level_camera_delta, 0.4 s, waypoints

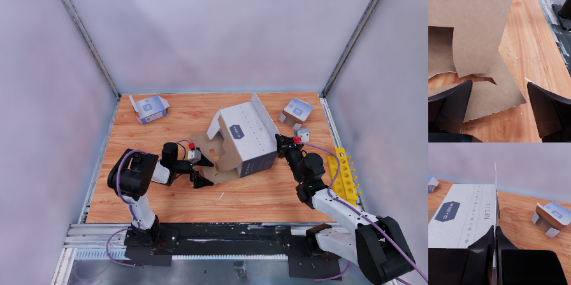R 232 734 488, -29 -8 95, 96 0 29, 2. L -30 898 409, 99 13 0, 2 -16 -99, 87. Camera 953, -2 85 53, 100 2 0

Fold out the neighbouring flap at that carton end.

R500500500500500500498 L476483570512454503499
